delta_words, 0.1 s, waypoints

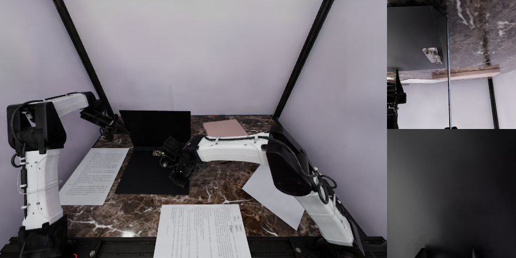R -68 566 332, -27 95 14, 47 1 88, 38. L -326 459 522, 79 61 0, 2 -2 100, 1. Camera 582, -1 64 76, 100 1 0

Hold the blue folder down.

R right 1 down 6 near 1 tipright 1 open 1 L right 0 tipnear 1 close 1
